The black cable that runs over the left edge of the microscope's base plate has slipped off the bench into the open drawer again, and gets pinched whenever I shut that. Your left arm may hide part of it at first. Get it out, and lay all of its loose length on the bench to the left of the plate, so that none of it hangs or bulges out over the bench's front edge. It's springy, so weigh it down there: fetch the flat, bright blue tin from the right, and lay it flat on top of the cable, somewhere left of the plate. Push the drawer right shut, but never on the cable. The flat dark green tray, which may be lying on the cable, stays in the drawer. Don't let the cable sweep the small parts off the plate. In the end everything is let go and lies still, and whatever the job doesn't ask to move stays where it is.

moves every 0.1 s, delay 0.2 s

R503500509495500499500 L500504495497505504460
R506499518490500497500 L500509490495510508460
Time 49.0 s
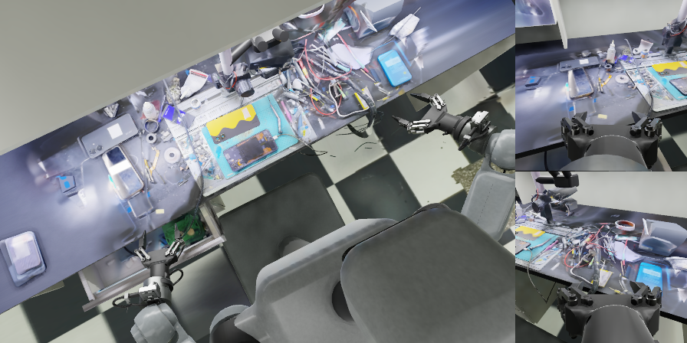C583 R604762333437557552564501577090e632744208 L431765241480561577597501524090e499719115

R507498526489499496500e552473538 L499513486493512509460
R508499528488499496500e583427532 L499514485492512510473e478472486
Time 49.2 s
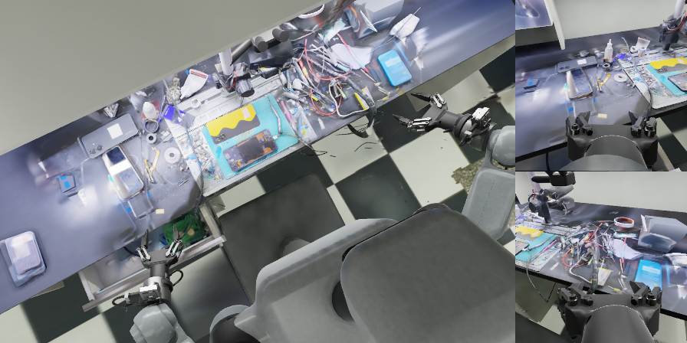C583 R605762335438560549565505576090e636743212 L431766241482562577598505519068e497717114

R510506523489502493500 L499513485493513510485e479472488
R511516516489504489500e571390528 L500514484493513510494
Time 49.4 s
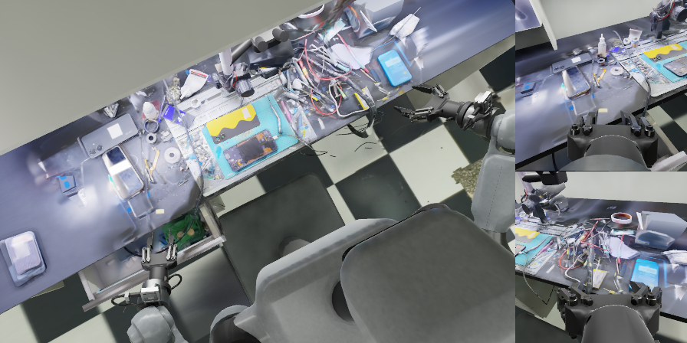C583 R606760341438564546565511575090e647735218 L431768238484564575599513510043e493713111

R508520510490506488500e545407532 L499514484492513510500
R508518511492508488500 L500513485492513510500
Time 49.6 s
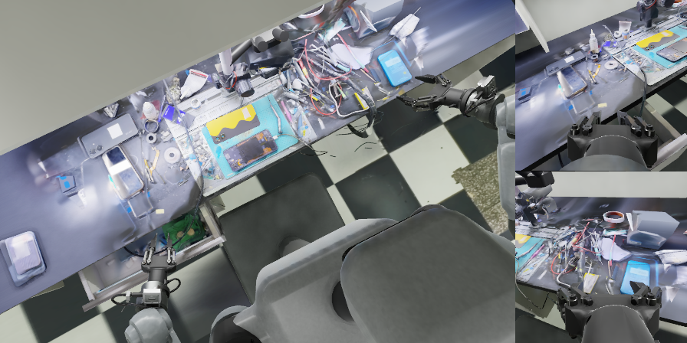C583 R608760347442568544569513571090e663715223 L431771235486567573598521499033e489707109

R505516512493508489500 L499513486493513510500
R503514513494508491500e510448540 L500513486493512509500
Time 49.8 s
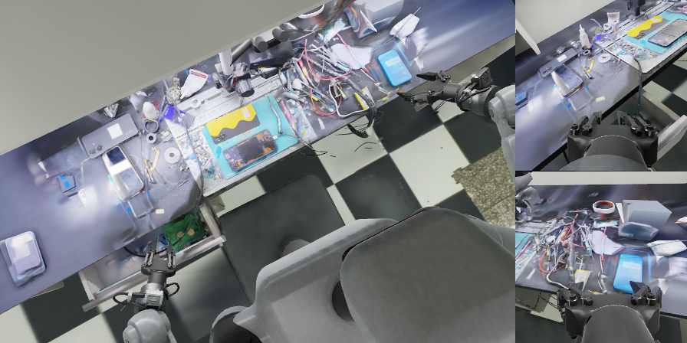C583 R610764350450575544575511565090e671698229 L431773232488570571595528488032e486703108

R501510507496504494500e505464528 L499508491496507506500
R501510504496503494500 L500506493497506505500
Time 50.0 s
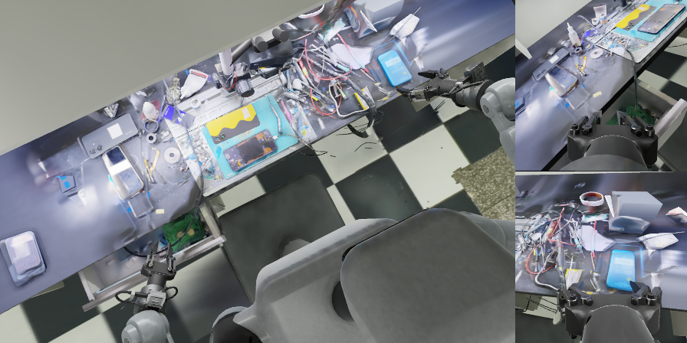C583 R612766354459580544580509559090e674687236 L431776229490572568591534477032e484700107

R503509508497505494500 L500507492496507506500
R500506509498504495500 L500507492496506505500
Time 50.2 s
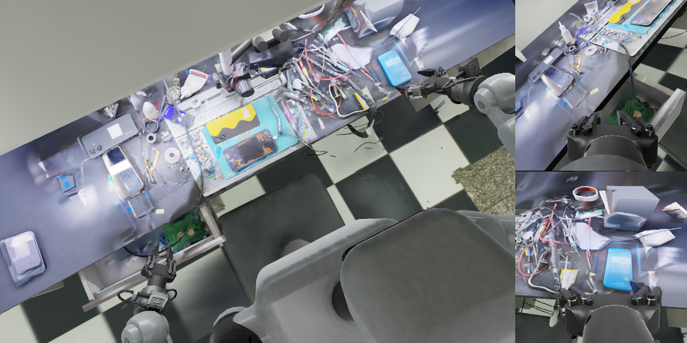C583 R612768355464583543583507556090e675681241 L431777228490574567588537472032e482698106

R500505507498504496500 L500506494497505503500
R501504504498502498500 L500504496498503502500
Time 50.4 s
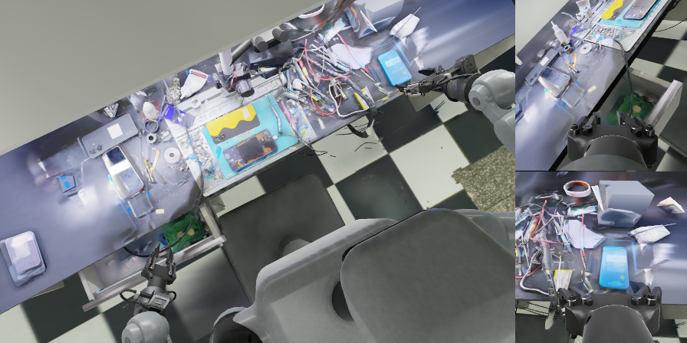C583 R613770357468585543585505552090e675678245 L431778226490575565585540467032e481696106

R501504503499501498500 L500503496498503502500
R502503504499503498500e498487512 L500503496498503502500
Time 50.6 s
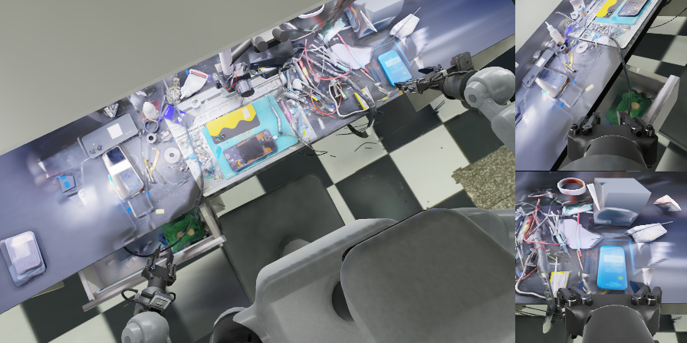C583 R613771358471586543586504550090e675676249 L431779225490576564583541463032e480695106

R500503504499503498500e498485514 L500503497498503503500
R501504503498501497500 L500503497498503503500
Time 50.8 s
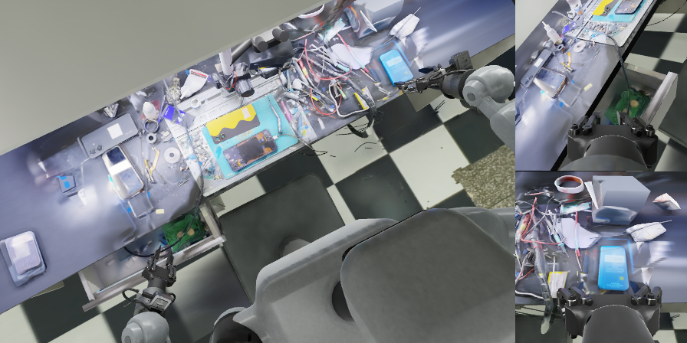C583 R613771359473586543587503549090e674675251 L431780225491577563582542461032e480694106

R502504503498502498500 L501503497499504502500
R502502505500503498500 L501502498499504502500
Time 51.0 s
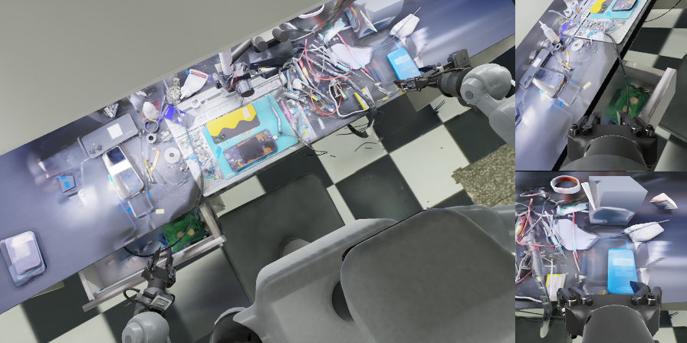C583 R613772360475587542588502547090e674672253 L430781224490578562580543459032e479694106

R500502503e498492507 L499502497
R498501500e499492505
